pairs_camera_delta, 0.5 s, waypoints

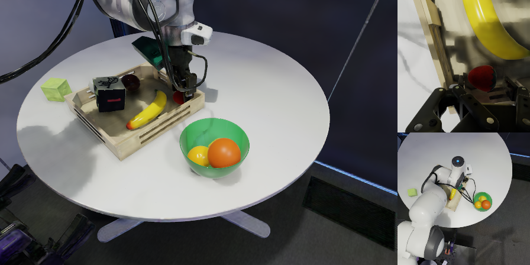R -54 -117 697, 0 71 70, -55 -59 59, 67. Camera 444, 1 -71 -70

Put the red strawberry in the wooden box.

position x=-5 y=-26 z=-50 rotation rx=-0.1 ry=+2.8 rz=+3.6 grip=+1
